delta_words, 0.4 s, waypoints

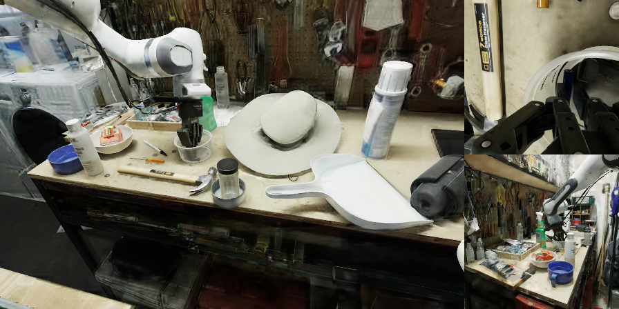R -150 431 652, -6 93 -36, 26 36 90, 15. Camera 453, -4 56 83, 100 6 0

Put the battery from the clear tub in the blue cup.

R down 3 away 1 tipaway 0
